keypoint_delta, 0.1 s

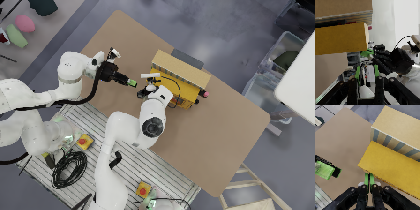R -30 949 212, -4 82 57, 100 0 7, 0. L -112 940 227, 93 2 -36, 1 -100 -1, 27. Camera 1267, 0 99 14, 100 0 0

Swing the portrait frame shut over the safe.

R501501506497499502506499502 L500500500500505500500496500
